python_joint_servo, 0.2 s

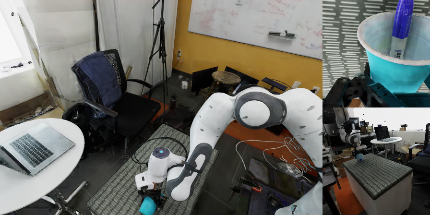R joints -12 58 23 -112 -27 167 -67, 539 183 59, -2 23 -97, -100 -4 1, 75. Camera 360 471 951, 38 -68 -62, -85 -52 6
arm.servo_j([-0.216, 1.013, 0.396, -1.951, -0.475, 2.906, -1.165])
arm.gripper.move(0.075)

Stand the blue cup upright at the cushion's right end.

arm.servo_j([-0.135, 0.943, 0.286, -1.965, -0.507, 2.873, -1.123])
